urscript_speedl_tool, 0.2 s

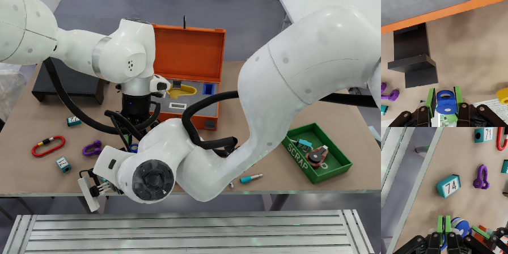R -169 680 436, -33 77 54, -40 -64 66, 0. L -151 670 524, -9 94 -33, 97 0 -25, 29. Camera 713, 1 75 66, 100 -2 0

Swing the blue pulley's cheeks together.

speedl(in_tool([-0.002, -0.003, 0.004, 0.00, 0.00, 0.00]), a=5) # right
rq_move(255) # right
speedl(in_tool([0.000, 0.000, 0.000, 0.00, 0.00, 0.00]), a=5) # left
rq_move(255) # left
